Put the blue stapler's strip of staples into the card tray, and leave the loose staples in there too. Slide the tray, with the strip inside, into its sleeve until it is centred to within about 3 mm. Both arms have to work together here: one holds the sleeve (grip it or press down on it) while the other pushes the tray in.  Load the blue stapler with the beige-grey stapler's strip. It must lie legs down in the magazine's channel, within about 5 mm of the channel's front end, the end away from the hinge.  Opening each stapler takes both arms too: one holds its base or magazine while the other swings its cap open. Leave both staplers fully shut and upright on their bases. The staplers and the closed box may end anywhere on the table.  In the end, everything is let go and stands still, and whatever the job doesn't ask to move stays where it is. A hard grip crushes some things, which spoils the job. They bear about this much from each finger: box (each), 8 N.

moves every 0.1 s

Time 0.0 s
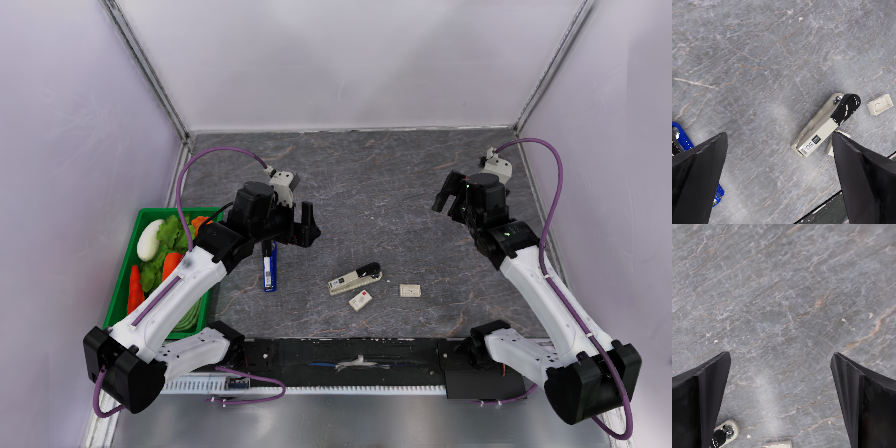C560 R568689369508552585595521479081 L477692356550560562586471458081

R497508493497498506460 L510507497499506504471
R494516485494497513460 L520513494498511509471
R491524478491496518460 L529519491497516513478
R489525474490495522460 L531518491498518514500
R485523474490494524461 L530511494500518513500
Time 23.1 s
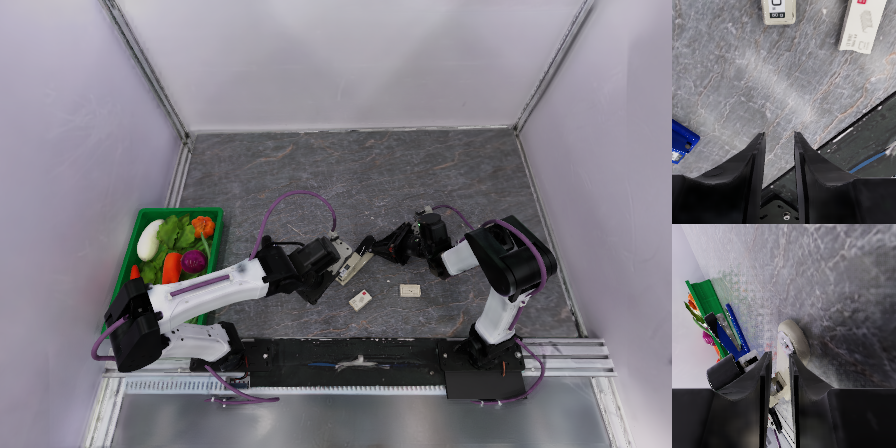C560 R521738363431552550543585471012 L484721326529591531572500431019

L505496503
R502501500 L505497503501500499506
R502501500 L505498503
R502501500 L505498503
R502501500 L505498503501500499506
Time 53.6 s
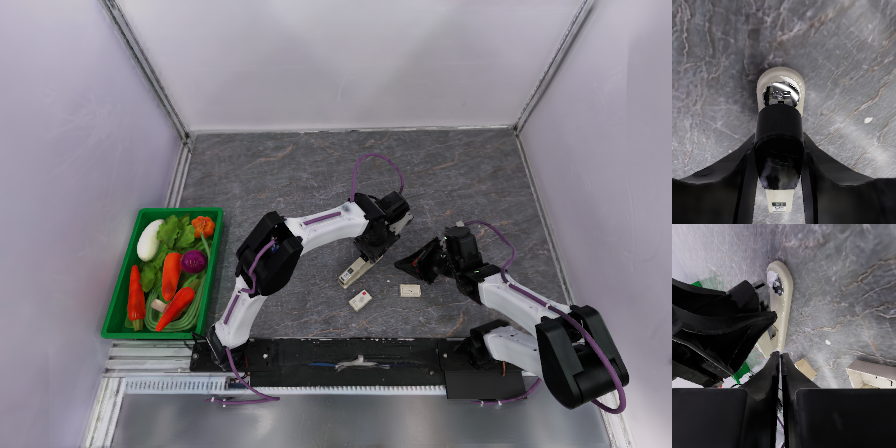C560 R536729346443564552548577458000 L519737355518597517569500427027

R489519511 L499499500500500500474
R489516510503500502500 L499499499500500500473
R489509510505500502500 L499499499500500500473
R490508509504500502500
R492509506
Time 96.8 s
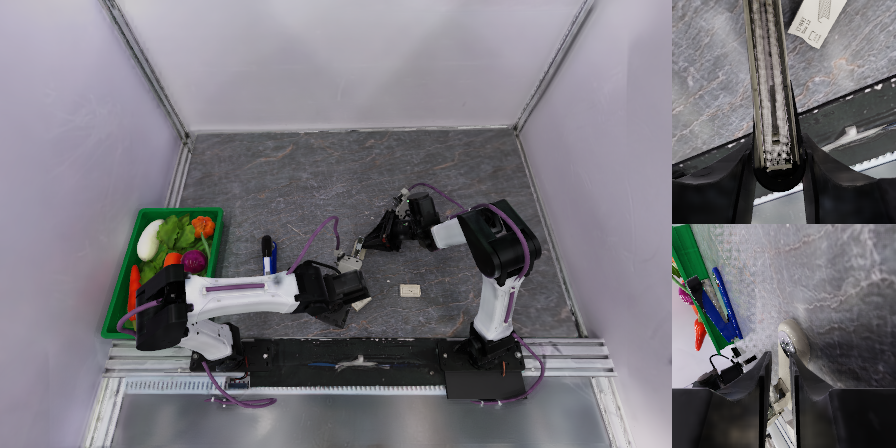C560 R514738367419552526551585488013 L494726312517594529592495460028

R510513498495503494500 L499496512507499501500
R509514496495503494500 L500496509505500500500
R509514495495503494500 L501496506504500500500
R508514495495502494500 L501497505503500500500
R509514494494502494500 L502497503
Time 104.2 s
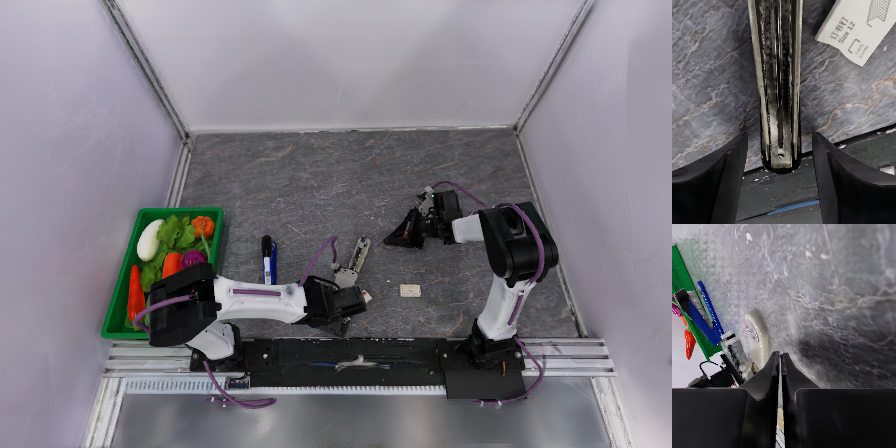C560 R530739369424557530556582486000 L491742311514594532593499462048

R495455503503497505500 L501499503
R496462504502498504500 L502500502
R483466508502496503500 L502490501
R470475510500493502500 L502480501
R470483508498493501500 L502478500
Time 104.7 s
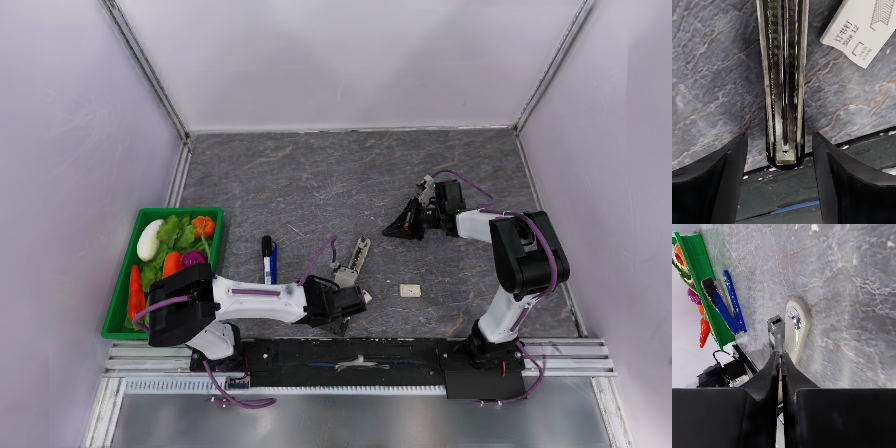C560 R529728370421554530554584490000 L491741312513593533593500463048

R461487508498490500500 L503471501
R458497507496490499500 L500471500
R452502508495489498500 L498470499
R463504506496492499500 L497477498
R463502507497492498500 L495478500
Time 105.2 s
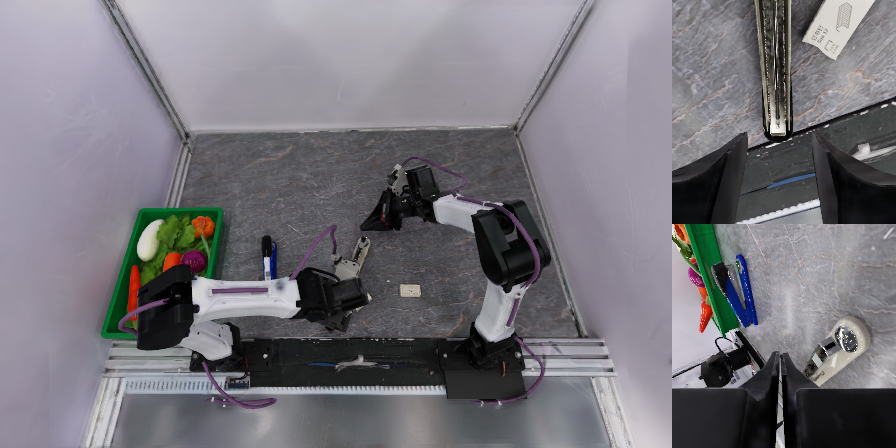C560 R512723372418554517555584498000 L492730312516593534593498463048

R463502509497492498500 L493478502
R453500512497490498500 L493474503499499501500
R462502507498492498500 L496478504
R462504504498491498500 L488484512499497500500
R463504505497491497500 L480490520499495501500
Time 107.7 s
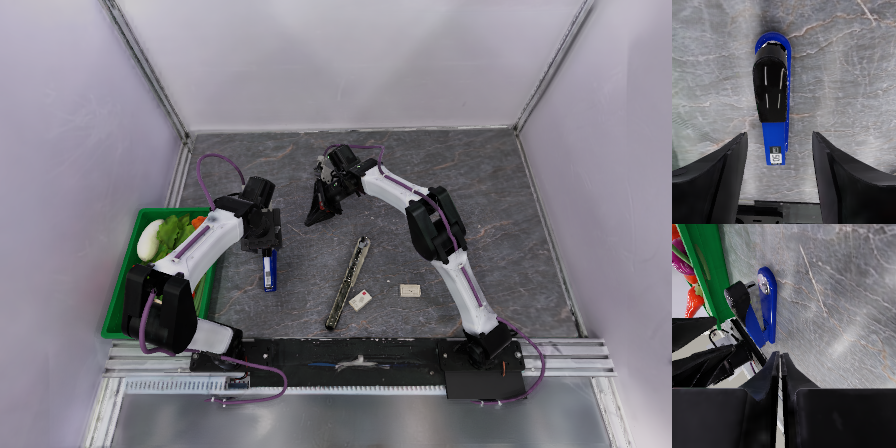C560 R474727378421559485558581512000 L448723357497594533599500510048

R501498502 L501506516500500496500
L502505515500500496500
L502503515501500495500
L502502515501500495500
L502503515501500495500
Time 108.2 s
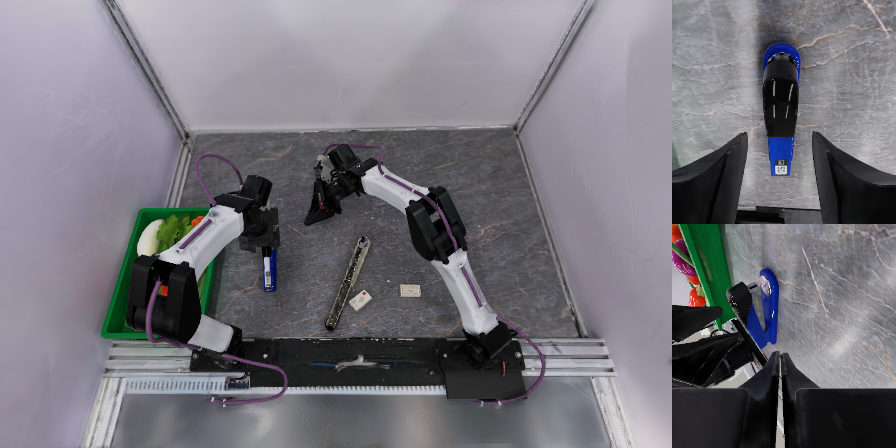C560 R473726378420559485557581512000 L446725359496595531599500512048

L503503515501500496500
L504501513501501496500
L506499511502501495500
L506497510502501495500
L506497510502501495500
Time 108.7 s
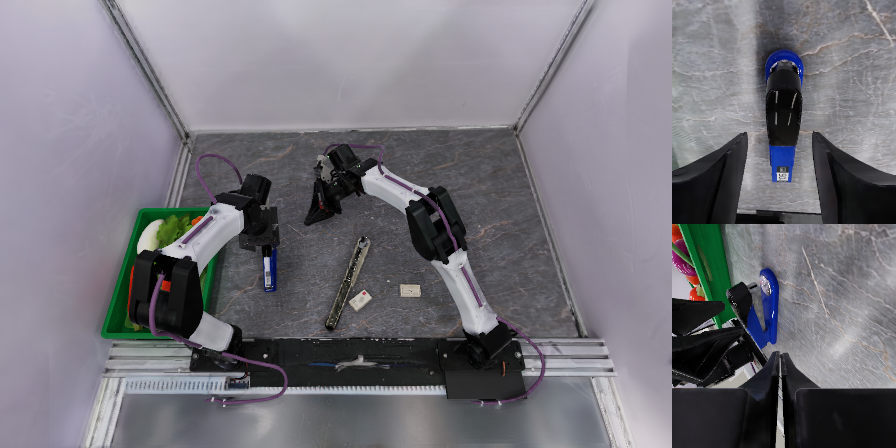C560 R473726378420559485557581512000 L445727360496595530599500513048

L506497509502501496500
L506497509502501496500
L505498508502501496500
L504499505501501497500
L502500503
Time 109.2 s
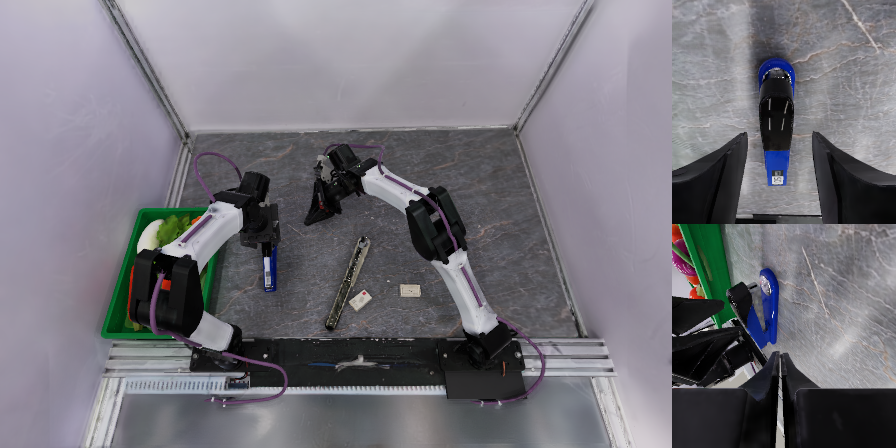C560 R473726378420559485557581512000 L447726362500595532599496512048

hold
hold
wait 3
L499511497498500501500
L499522495496500502500
L499532493494501502500
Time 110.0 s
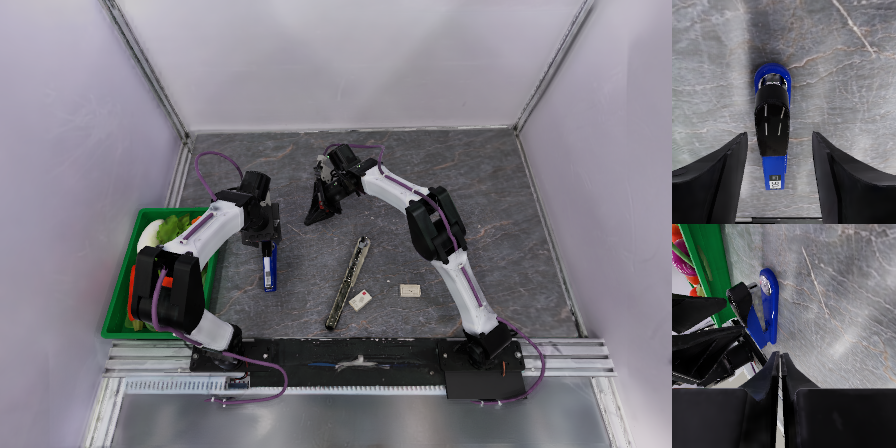C560 R473726378420559485557581512000 L447727363500595532599496511048

L499540489493501503500
L498535487492501503500
L499526489494501502500
L500515492496501501500
L500510492
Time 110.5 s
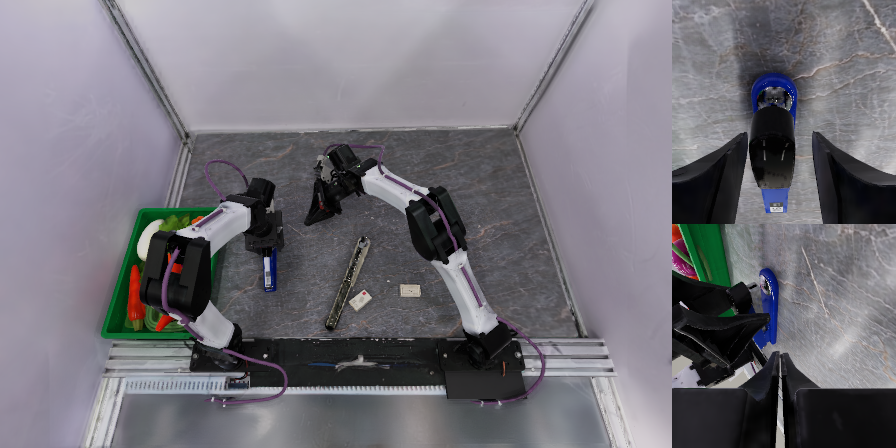C560 R473726378420559485557581512000 L447736363499597526599498511048

L499508490497501501490
L499508490497501502490
L499508489497501502492
L499507490497501501500
L499505492
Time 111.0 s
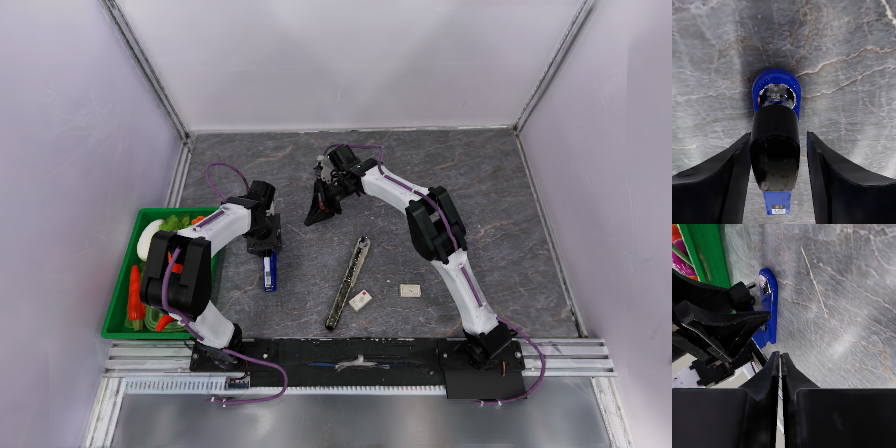C560 R473727378420559485558581512000 L447738361498597524599499511040

L500502497
L500501499500500500460
L500500500500500500460
L501500499500500500473
L500500500500500500473
L500500500500500500473
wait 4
L502489504504500499490
L505479509508500498490
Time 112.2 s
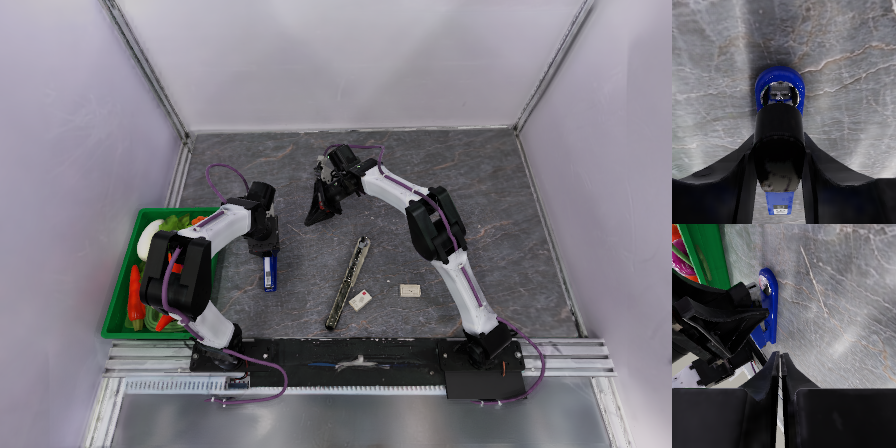C560 R474727378421559485558581512000 L447738360498597524599499511027

L513478518508500498490
L521477526508501498490
R492508499 L527481533506500498490
R486515498 L527485536505499498490
R484517499 L519491528502498499490
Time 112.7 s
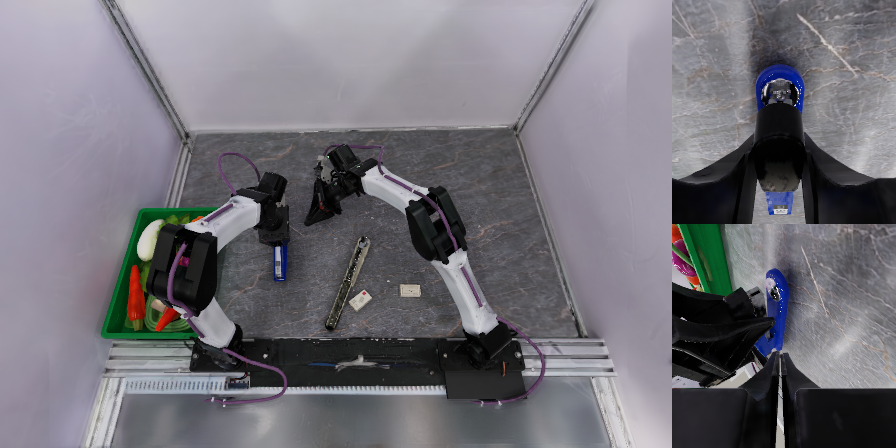C560 R473726378420559485557581512000 L455735368502596529600497506027

R481523499 L509496517500497500490
R481527499 L504497511499497501490
R482531501 L502497508499497501490
R484531503 L501497507500497501490
R485527504 L501496507500497501490
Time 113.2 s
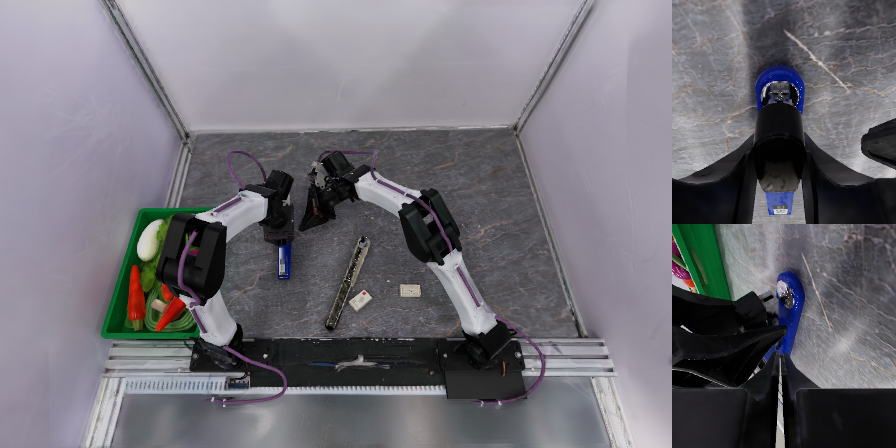C560 R469730376420558484557581511000 L456738369501597525600498506027

R486521506502500500500 L501494508501497501490
R487519506503500501500 L501497507500497501490
R487518506503500501500 L501498506500497501490
R487520505 L500500506499497501490
R489520504 L500500506
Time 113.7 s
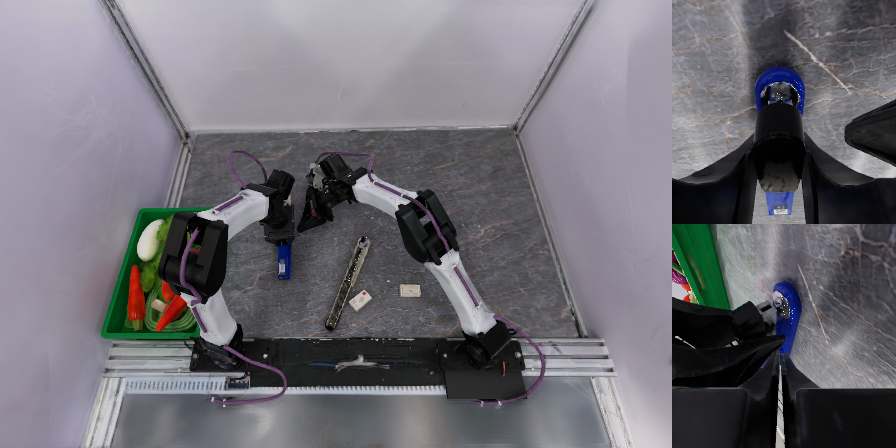C560 R467733376420558484557581512000 L456739369500597524600499506027

R490519504 L500499506
R491516504 L500498506501497500490
R491513505 L501497506501497500490
R491513505 L501498506501497500490
R492513505 L500498506501497500490
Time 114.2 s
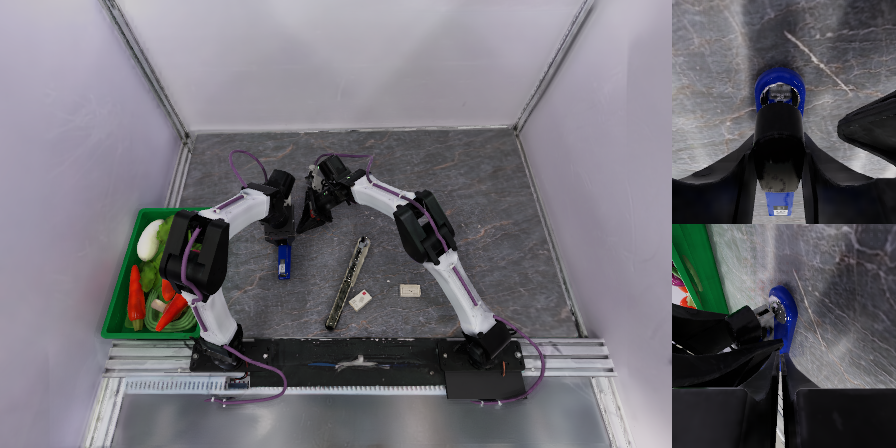C560 R467734376420558484557581512000 L456739369499597523600499506027

R493512503 L500498505501497500490
R496509502 L500497505
R498503502 L500497505
R499498502 L500497504
R499496502 L500497502
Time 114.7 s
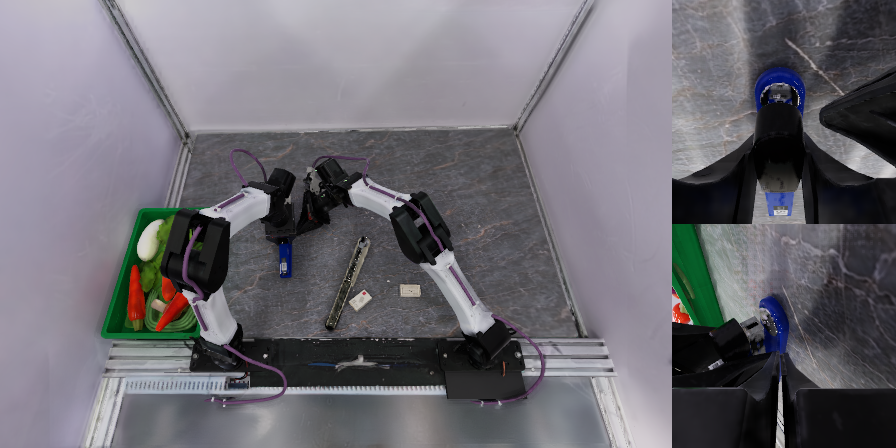C560 R465738377420559485557581513000 L457739370499597523600499509027

R500498501 L500498501
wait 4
R498499498
R495499497
R492499496
R489500496
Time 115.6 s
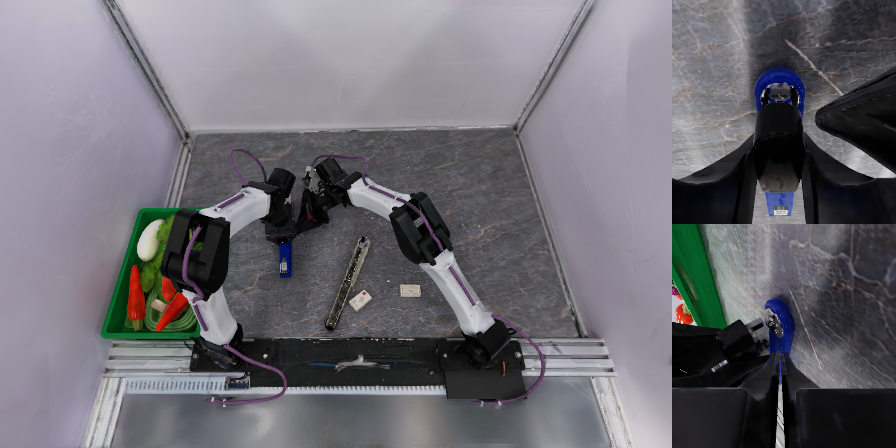C560 R464737377420558486557581513000 L457739370499597523600499509027

R488502495
R488504495
R493506496
R496506497
R498507497
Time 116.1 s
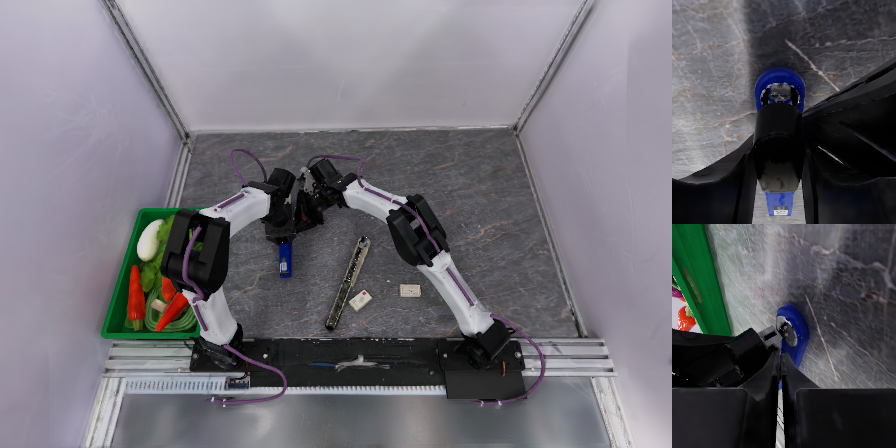C560 R460737376420558486557581513000 L457739370499597523600499509027

R497508498
R496511497
R495513497
R496514497
R497514498
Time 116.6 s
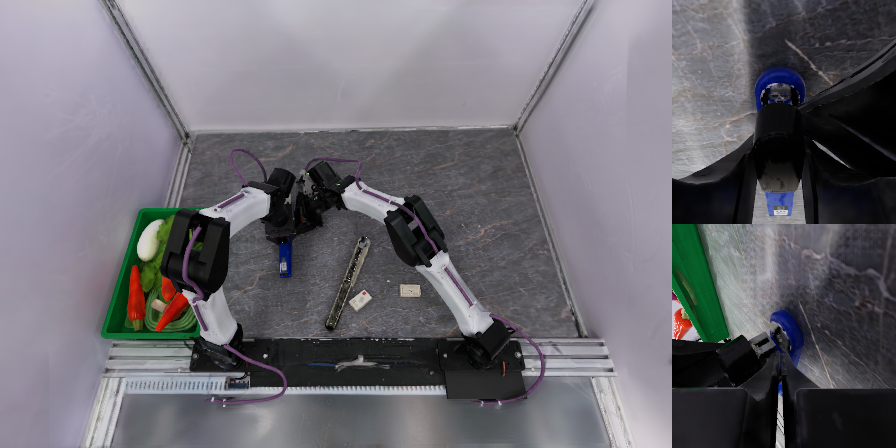C560 R460739375420558485557581513000 L457739370499597523600499509027

R498511499
R499512499
R499514497
R500515497
R501515496
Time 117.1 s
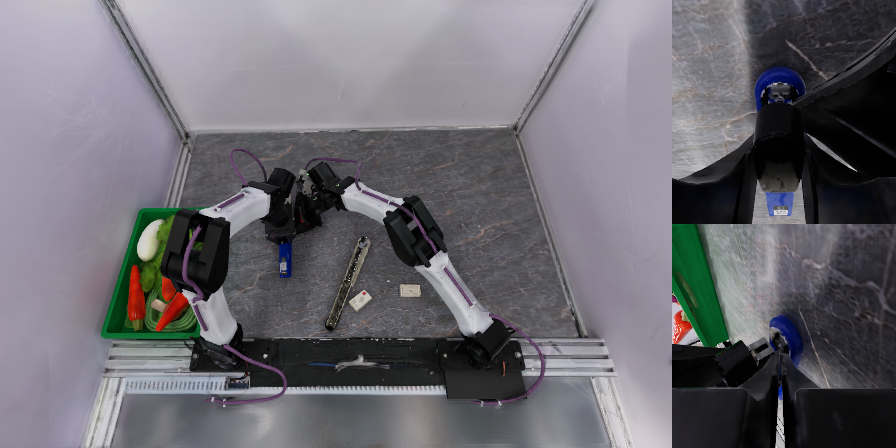C560 R459740376419558486556582513000 L457739370498597523600499509027

R501515496
R501515495
R501515495
R501515495
R502514495
R502514495
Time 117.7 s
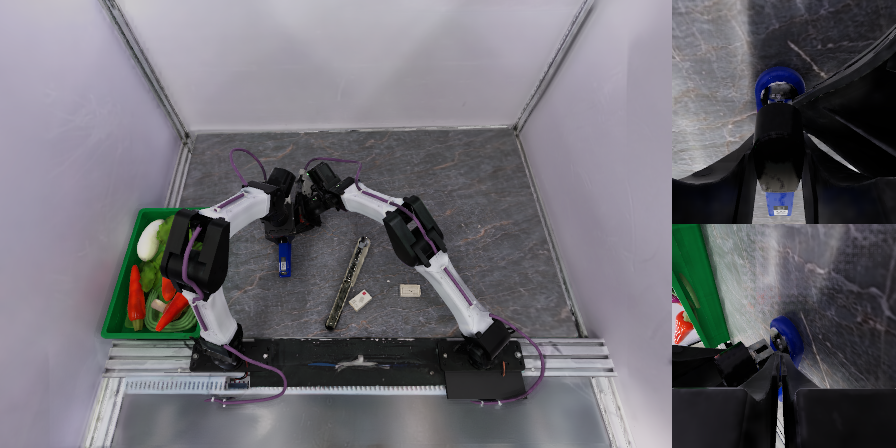C560 R458740376418556486555583514000 L456739371498597524600500509027

R503514495498500497500
R503514495498500496500
R504514495498500496500
R504513494498499496500
R504513494498499496500 L502500499
R504512494498500496500 L502500499
R504513494498500496500
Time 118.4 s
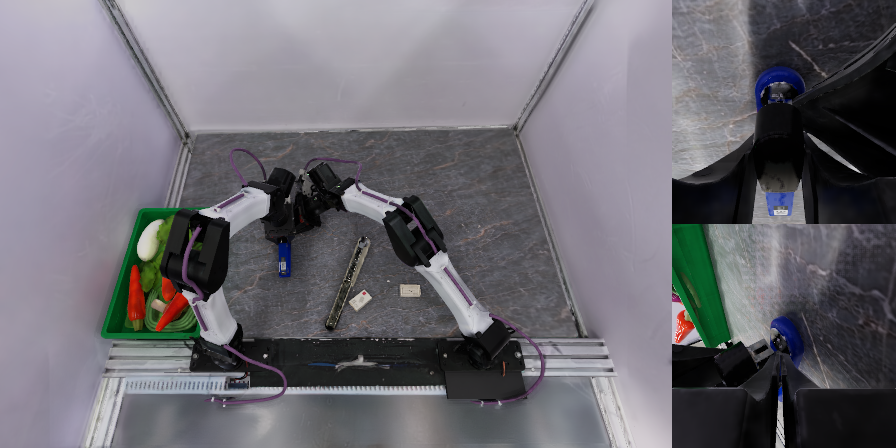C560 R458740376418555486554583514000 L456739371497597524600500509027

R504512494498500496500
R504512494498500496500
R504513495498500496500
R504512495498500495500
R504512495498500495500
R504512495498500495500 L502497499504500500490
R504512494498500495500 L502495498508500500490
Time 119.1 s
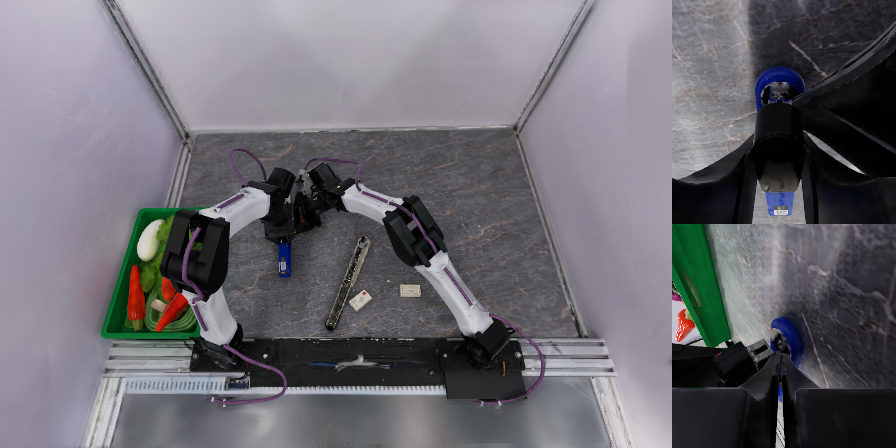C560 R458740376417555486553584514000 L456738371498597525600500509027

R504512495498500495500 L502491498512500500490
R504513495498500495500 L502489498515500501490
R504513495498500495500 L502485497519499502490
R505512498498501495500 L502481499523498502490
R504510499499501495517 L501479499525498502490
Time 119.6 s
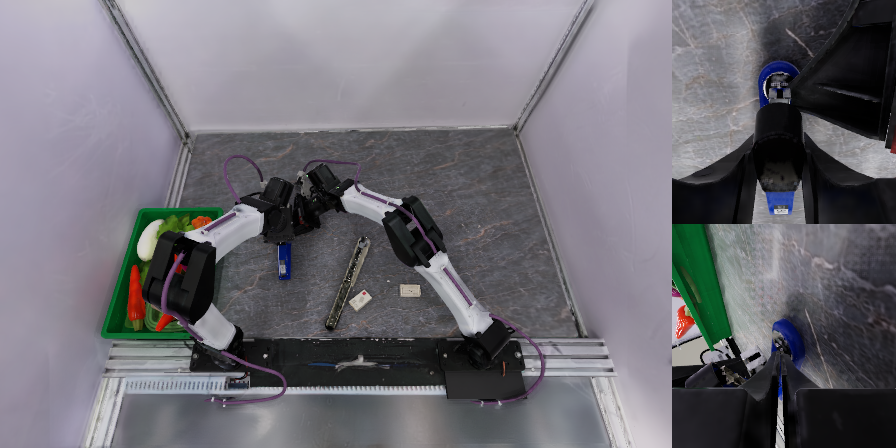C560 R458740374418554484553584514000 L456733368498590543600499508027

R502508500499501495517 L501481500524498502490
R501507501500502495516 L501485502520497502490
R503511502500503494505 L501491503514497502490
R504512503501503495500 L501493504513497502490
R504512503501503495500 L501493504513497501490
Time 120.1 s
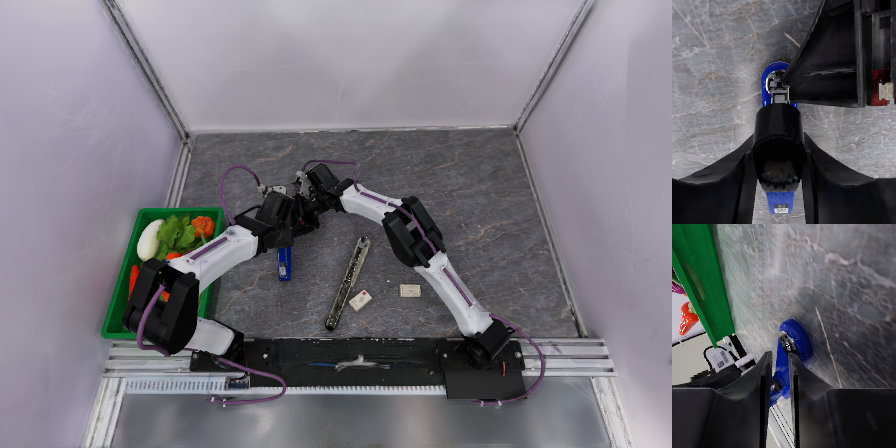C560 R457738374417554483552584514012 L457728367497582558600499507027

R504512503501503494505 L501491503515497501490
R504512503500503494500 L501490503515497501490
R504512503500503494500 L500490503514497501490
R504512503501503494500 L500493504511497501490
R503511504501503495500 L500496506508497500490
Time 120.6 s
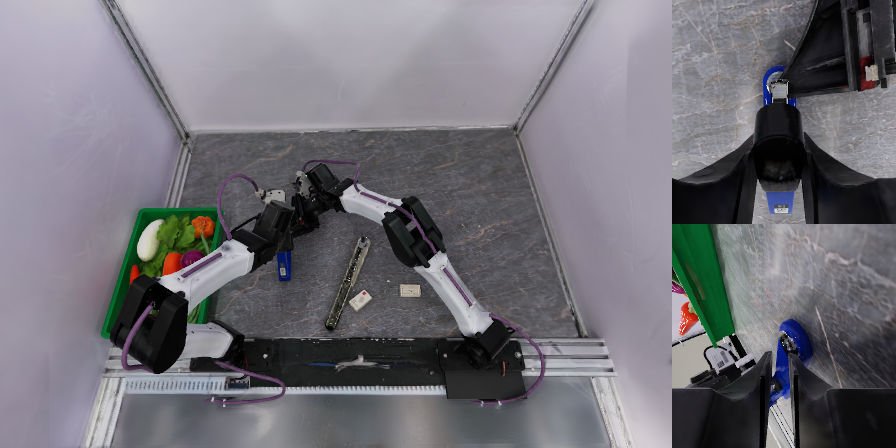C560 R457738374417554482552584514012 L457725365496573568600499507027

R504511504501503495500 L500498507506497500490
R504511504501503495500 L501498507505498500490
R504512503501503494500 L501498507505498500490
R504512503500503494500 L501498507505498500490
R504512503500503494500 L501498506505498500490
R504512503501503495500 L501498506504498500490
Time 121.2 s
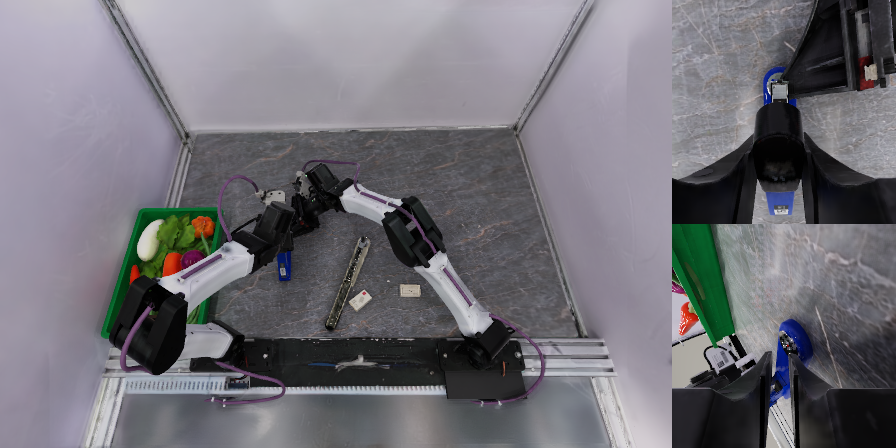C560 R457738374417554482552584514012 L457725365495572569600499507027

R504511504501503495500 L501498506504498499490
R504511504501503495500 L501498506503498499490
R504512503500503494500 L501498505
R504512503500503494500 L501497505
R504512503500503494500 L501497505
